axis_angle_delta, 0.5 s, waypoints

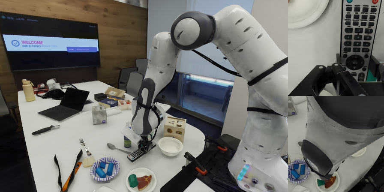R 477 131 59, 1 -10 -99, 100 5 1, 49. Camera -35 584 637, 71 -63 -33, -66 -75 2

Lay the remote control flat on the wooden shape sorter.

position: -0.6 -0.1 0.9; rotation: -0.30 0.58 -0.76 1.2; gripper: 0.8
